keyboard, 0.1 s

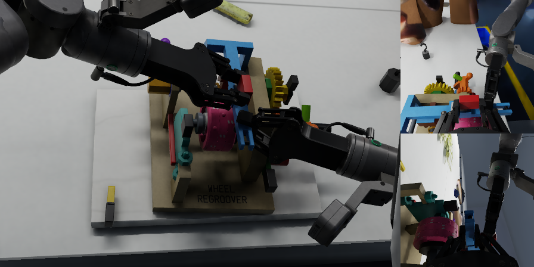R 167 571 429, -96 2 27, 0 -100 7, 12. L 154 539 462, 94 34 5, 8 -6 -100, 31. Camera 750, 16 81 57, 98 -19 0

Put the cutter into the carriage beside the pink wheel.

R> x12 L> x31
